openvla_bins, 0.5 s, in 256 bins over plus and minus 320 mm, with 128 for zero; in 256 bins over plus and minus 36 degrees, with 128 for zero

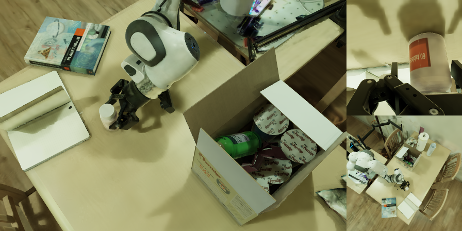R -188 3 885, -69 49 54, 28 86 -42, 73. Camera 833, 0 -45 -89

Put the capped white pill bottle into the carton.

128 128 128 128 128 128 30
